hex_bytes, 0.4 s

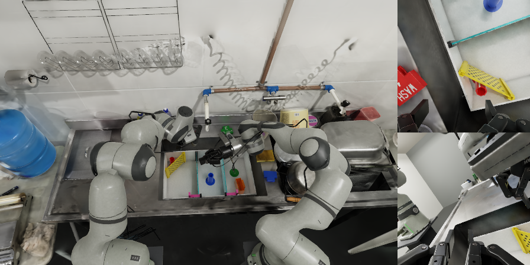R 16 1143 594, -93 14 -33, -23 49 84, 25. L -102 1203 745, -11 99 10, -27 6 -96, 86. Camera 1250, 0 83 56, 100 0 0

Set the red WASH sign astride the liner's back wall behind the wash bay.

800800800800800800B628196A876F86D81CBA405C
